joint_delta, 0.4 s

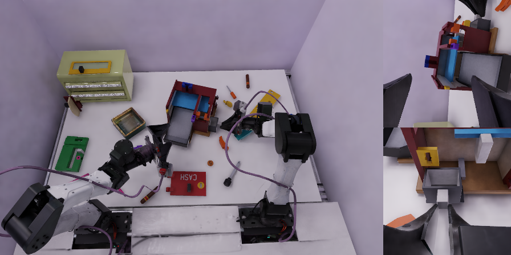R joints -4 116 51 23 -74 -41, 393 -176 46, 27 94 -19, 96 -28 0, 14. L joints -38 67 19 41 24 75, 266 53 189, 47 -88 -10, -31 -5 -95, 86. Camera -156 -6 958, 51 -3 -86, -4 -100 1

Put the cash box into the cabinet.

R512506500534516524486 L500500500500500500501
